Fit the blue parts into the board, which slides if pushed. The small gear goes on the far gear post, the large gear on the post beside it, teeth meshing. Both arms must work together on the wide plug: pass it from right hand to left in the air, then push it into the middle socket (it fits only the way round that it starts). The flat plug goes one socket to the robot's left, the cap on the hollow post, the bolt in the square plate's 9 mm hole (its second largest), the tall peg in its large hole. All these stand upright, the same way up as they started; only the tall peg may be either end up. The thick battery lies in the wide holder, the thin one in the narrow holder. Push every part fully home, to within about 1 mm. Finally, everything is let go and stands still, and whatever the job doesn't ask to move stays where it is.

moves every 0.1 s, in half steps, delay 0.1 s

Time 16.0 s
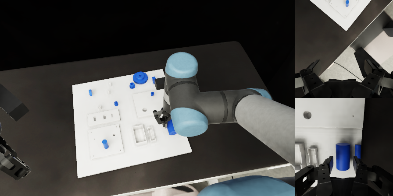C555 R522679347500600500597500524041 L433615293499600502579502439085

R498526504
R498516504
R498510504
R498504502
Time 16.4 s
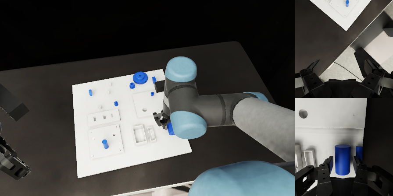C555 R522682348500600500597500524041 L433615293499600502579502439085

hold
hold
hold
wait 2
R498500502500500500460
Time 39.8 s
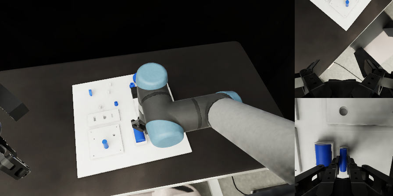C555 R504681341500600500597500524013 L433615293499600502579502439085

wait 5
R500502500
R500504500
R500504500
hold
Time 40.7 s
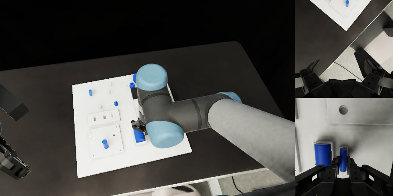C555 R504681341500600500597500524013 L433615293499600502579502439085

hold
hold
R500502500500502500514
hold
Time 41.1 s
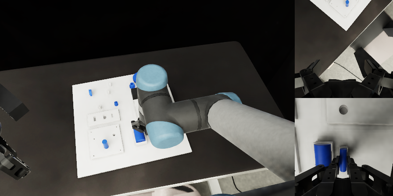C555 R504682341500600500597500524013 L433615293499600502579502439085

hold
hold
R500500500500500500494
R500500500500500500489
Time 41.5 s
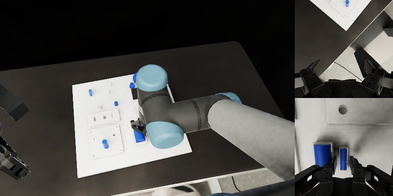C555 R504682341500600500597500523027 L433615293499600502579502439085

R498484504500500500489
R497468508500500500489
R497450516500500500509
R498434526502500500510
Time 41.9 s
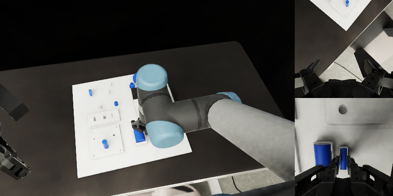C555 R504681341500600500597500523016 L433615293499600502579502439085

R500442560502500500510
R503454593502500500510
R507468635
R508480668
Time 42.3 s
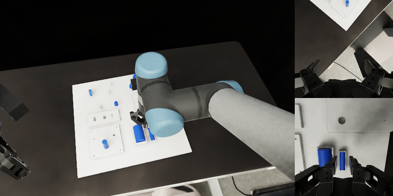C555 R504675347500600500597500523026 L433615293499600502579502439085

R509492686
R508500692
R507506665
R507512639
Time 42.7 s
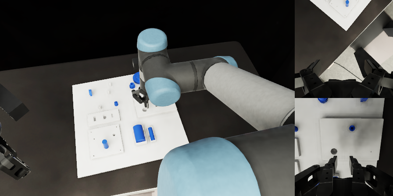C555 R504674368500600500597500523026 L433615293499600502579502439085

R505510595
R504506561
R503502534
R502498518
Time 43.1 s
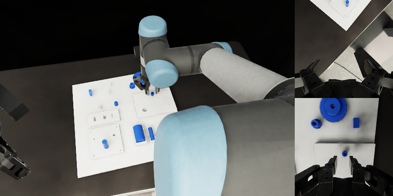C555 R505676380500600500597500523026 L433615293499600502579502439085

R501498510
R501496506
R502498504
hold
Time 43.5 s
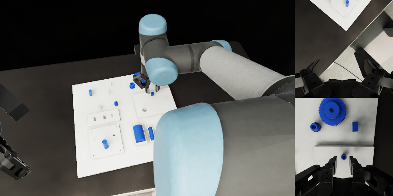C555 R505676382500600500597500523026 L433615293499600502579502439085

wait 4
R500504498
R502510496
R503520494
R503532492
R503536494
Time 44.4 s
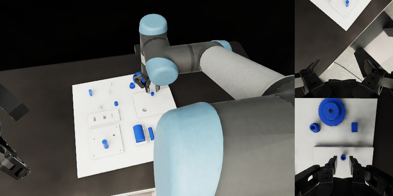C555 R505676382500600501597500523026 L433615293499600502579502439085

R500536498
R500528500
R500520502
R500512502
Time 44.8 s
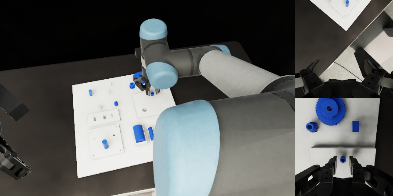C555 R505680382500600501597500523026 L433615293499600502579502439085

R500508500
R500504500
hold
hold
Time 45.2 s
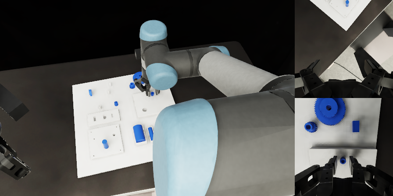C555 R505681382500600500597500523026 L433615293499600502579502439085

hold
R500502500500500500474
R500502500500500500474
R500502500500500500474
R500500500500500500475
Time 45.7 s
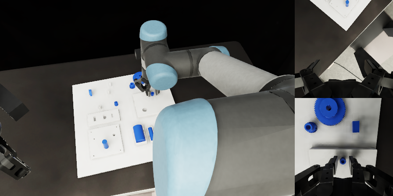C555 R505681382500600501597500523018 L433615293499600502579502439085

R500500500500500500488
R500500500500500500488
R500498500500500500488
R498494502
R498488502
R498480504
R497470506
R497460506
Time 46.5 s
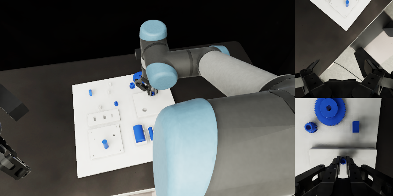C555 R505681382500600500597500523012 L433615293499600502579502439085

R497450506
R497444506
R494448499
R493454493
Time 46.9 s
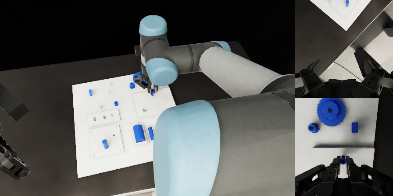C555 R505677383500600500597500523012 L433615293499600502579502439085

R471464463
R450474437
R419482398
R394488368
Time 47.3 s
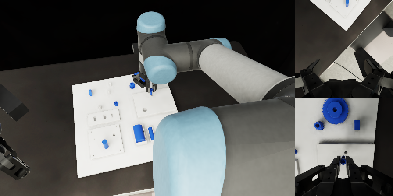C555 R503673380500600500597500523012 L433615293499600502579502439085

R374490344
R361492328
R364504325
R370518327
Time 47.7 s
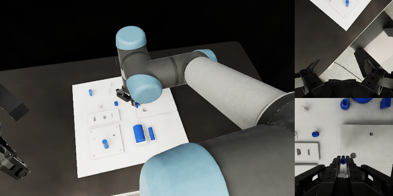C555 R489672363500600500597500523012 L433615293499600502579502439085

R391530353
R413538381
R439530422
R458518456
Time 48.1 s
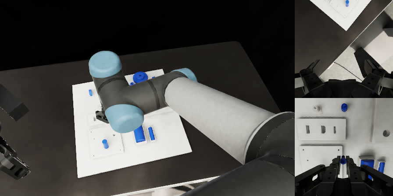C555 R475676345500600500597500523012 L433615293499600502579502439085

R474508477
R485504489
R491502493
R494502495
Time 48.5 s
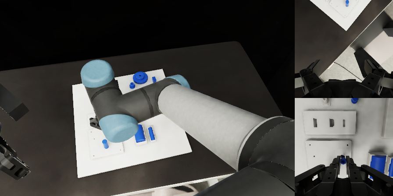C555 R472678341500600501597500523012 L433615293499600502579502439085

R496500496
R496500496
R498500496
hold
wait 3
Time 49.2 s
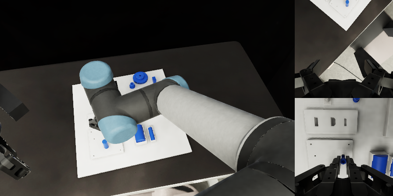C555 R471678341500600501597500523012 L433615293499600502579502439085

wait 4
R500498502
hold
R500500502
hold
R500502502
hold
R500504502
R500504502
R500506502
R500506500
R500508500
R500508500
R500508500
R500508500
R500508500
R500508500
R500506500
hold
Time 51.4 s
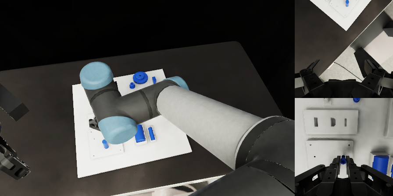C555 R471679341500600501597500523011 L433615293499600502579502439085

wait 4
R500502500
R502506498
R502510498
R502514498
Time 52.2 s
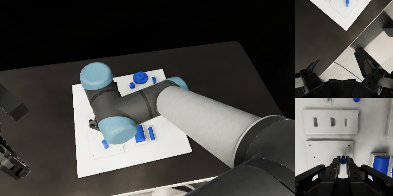C555 R471679341500600501597500523011 L433615293499600502579502439085

R500512500
R500510500
R500506500
hold
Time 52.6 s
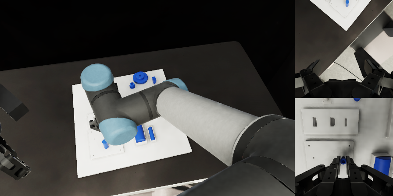C555 R471681341500600501597500523011 L433615293499600502579502439085

R500502500500500500514
R500500500500502500512
R500500500500500500512
R500498500500500500512
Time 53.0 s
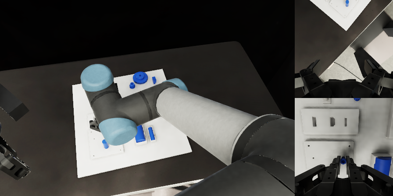C555 R471681341500600501597500523016 L433615293499600502579502439085

R498484502
R495470506
R497448508500500500521
R497426508502500500521
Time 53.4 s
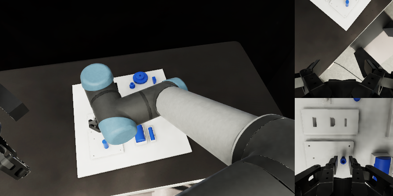C555 R471680341500600500597500523024 L433615293499600502579502439085

R508426525502500500521
R518434542502500500520
R531450579500500500506
R542466610
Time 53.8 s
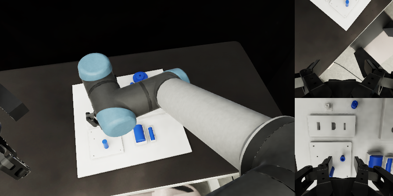C555 R471673343500600501597500523044 L433615293499600502579502439085

R552478648
R560488672
R566494693
R571498706
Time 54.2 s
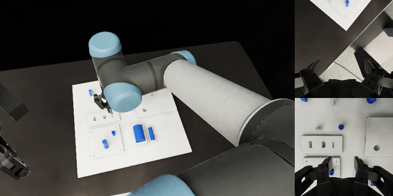C555 R477670360500600501597500523044 L433615293499600502579502439085

R571504708
R571510706
R567530687
R560548672
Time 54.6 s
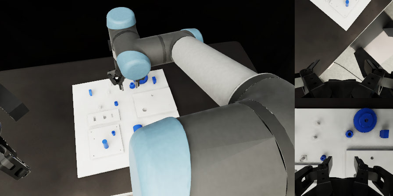C555 R485670384500600501597500523044 L433615293499600502579502439085

R549552637
R538550606
R526536569
R516522542
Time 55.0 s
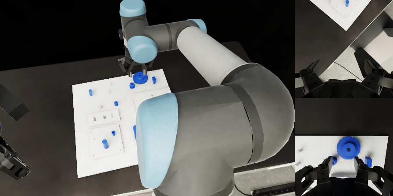C555 R491676402500600501597500523044 L433615293499600502579502439085

R510512521
R505506511
R504502504
hold
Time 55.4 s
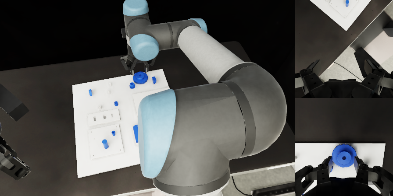C555 R492678406500600501597500523044 L433615293499600502579502439085

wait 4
R502508496
R503518494
R503528492
R503536492
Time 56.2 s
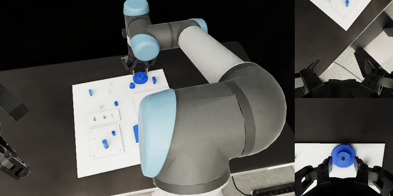C555 R493678406500600500597500523044 L433615293499600502579502439085

R502532498
R500524502
R500516502
R500510502
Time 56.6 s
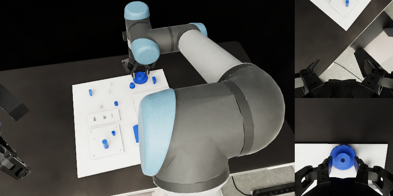C555 R493682406500600500597500523044 L433615293499600502579502439085

R498506502
hold
hold
hold
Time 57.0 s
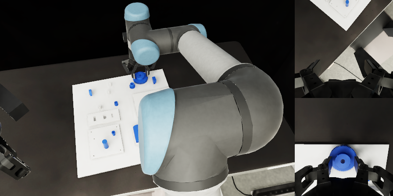C555 R493683406500600500597500523044 L433615293499600502579502439085

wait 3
R500498500500500500460
R500500500500500500460
R500500500500500500460
R500500500500500500460
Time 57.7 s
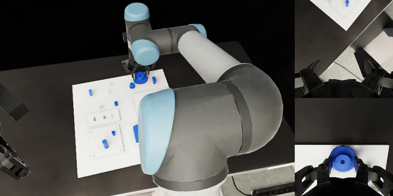C555 R493683406500600501597500523037 L433615293499600502579502439085

R500500498500500500469
R500500498500500500469
R498486502500500500469
R497472506
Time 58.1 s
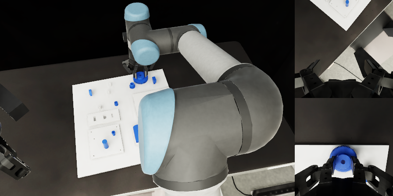C555 R493683406500600501597500523031 L433615293499600502579502439085

R490452501
R484436497
R458442474
R432452455
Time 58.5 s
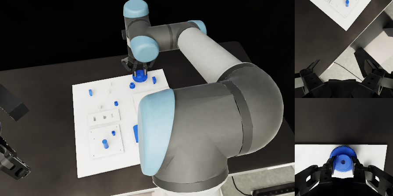C555 R492679406500600500597500523031 L433615293499600502579502439085

R400466434
R375478418
R364490409
R358498404
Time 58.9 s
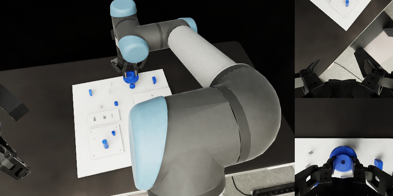C555 R482675400500600500597500523031 L433615293499600502579502439085

R377506416
R398514428
R430510453
R456506474
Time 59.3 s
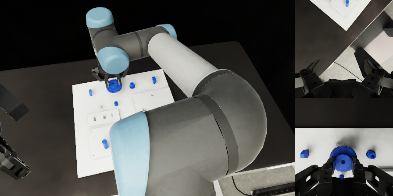C555 R466676390500600500597500523031 L433615293499600502579502439085

R475502486
R489500493
R494502497
hold
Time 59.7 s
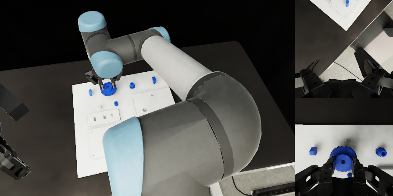C555 R462677387500600501597500523031 L433615293499600502579502439085

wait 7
R500502500
hold
R500504500
hold
R500504500
R500504500
R500504498
R500504498
R500504498
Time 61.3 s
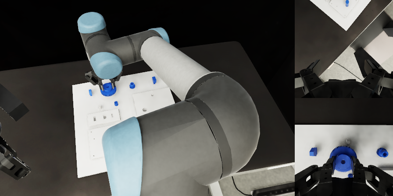C555 R462678388500600501597500523031 L433615293499600502579502439085

R500504498
R500506498
R500506498
R500506498
R500506498
R500506498
R500504498
hold
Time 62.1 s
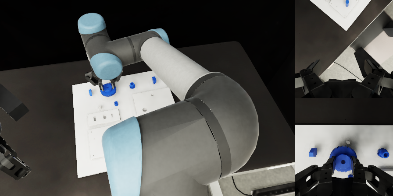C555 R462678388500600501597500523031 L433615293499600502579502439085

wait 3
R502506498
R502510498
R502516498
R502520498
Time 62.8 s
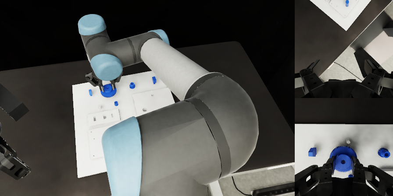C555 R462679387500600501597500523031 L433615293499600502579502439085

R502522498
R502524500
R500520500
R500514502
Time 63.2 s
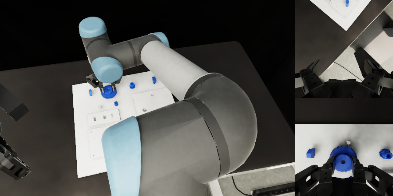C555 R462681387500600501597500523031 L433615293499600502579502439085

R500508502
R500504502
R500502502500500500514
R500500502500500500511
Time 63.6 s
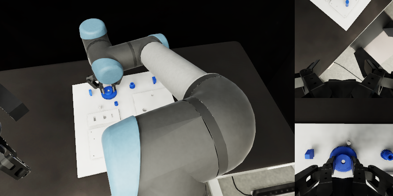C555 R462683387500600501597500523031 L433615293499600502579502439085

R500500502500500500511
R500500502500500500511
R498486504500500500505
R495472508
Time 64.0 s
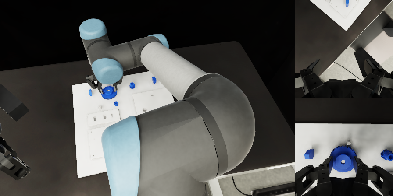C555 R462683387500600501597500523042 L433615293499600502579502439085

R509460513500500500484
R523452516500500500484
R560458524500500500484
R594466531502500500485
